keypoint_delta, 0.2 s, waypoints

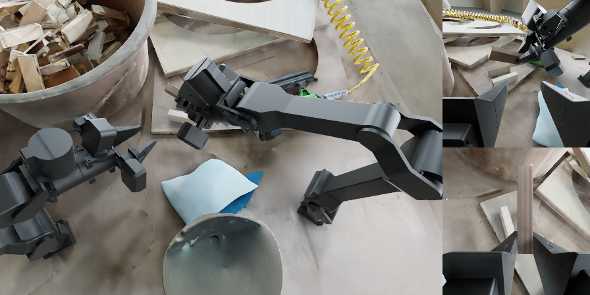R -45 589 356, -44 75 50, 48 -27 83, 14. L -152 544 253, 69 37 63, 70 -11 -70, 45. Camera 715, 2 92 39, 100 -2 0

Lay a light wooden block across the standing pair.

R490499505518506507510518482 L500500500503499497497500503
